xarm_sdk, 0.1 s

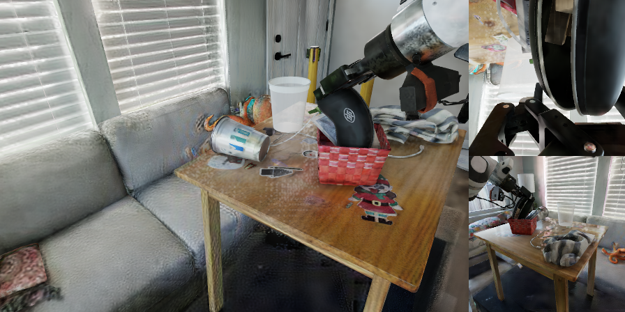R 472 106 168, 79 -5 -62, 6 100 -1, 73. Camera 144 601 337, 71 -52 -48, -62 -79 -6
arm.set_servo_cartesian([471.8, 105.5, 167.5, -179.3, 51.9, 177.0])
arm.set_gripper_position(702)

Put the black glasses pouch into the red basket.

arm.set_servo_cartesian([471.7, 105.3, 167.7, -179.3, 51.9, 176.9])
arm.set_gripper_position(369)
